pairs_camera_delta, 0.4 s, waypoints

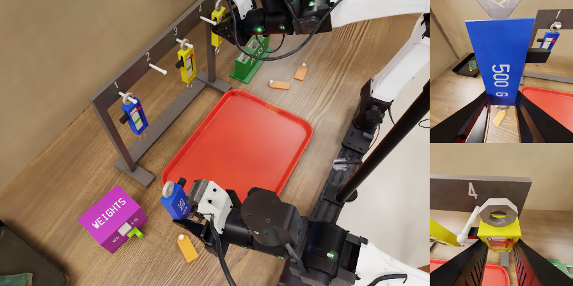R 11 -301 800, -79 -16 59, 48 -76 45, 36. L -54 125 564, -88 -12 47, 36 -80 48, 36. Camera 794, 0 -51 -86

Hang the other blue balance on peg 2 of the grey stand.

R: position x=+3 y=+12 z=+16 rotation rx=-0.3 ry=+0.9 rz=-1.0 grip=-11 | L: position x=+0 y=+0 z=+0 grip=-11
